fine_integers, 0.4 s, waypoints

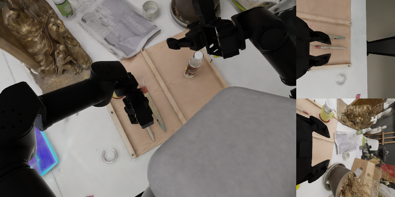R 491 -230 253, 70 12 -70, 17 -99 0, 92. L 275 29 78, -35 0 -94, 0 100 0, 40. Camera 155 62 898, 23 -11 -97, -45 -89 0
49079,-23032,25304,-28267,-2418,-11823,9206,27512,2906,7807,8,-27875,-43,3972

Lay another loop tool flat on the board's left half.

49083,-23036,25306,-28268,-2413,-11824,9240,28810,8461,14906,-9,-27918,-88,9238
